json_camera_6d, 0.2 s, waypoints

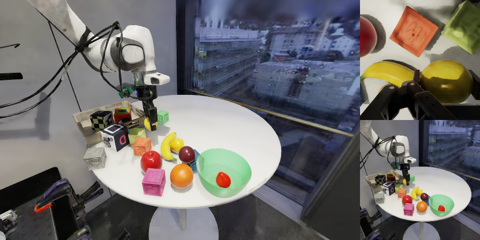R -117 24 609, 5 92 39, -40 -34 85, 63. Camera 399, -1 -88 -48
{"arm": {"position": [-0.117, 0.024, 0.609], "rotation": [-0.914, 0.198, -0.353, -0.402, -0.343, 0.849], "gripper": 0.063}}

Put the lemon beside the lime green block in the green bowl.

{"arm": {"position": [-0.106, 0.016, 0.592], "rotation": [-0.914, 0.198, -0.354, -0.402, -0.342, 0.849], "gripper": 0.023}}
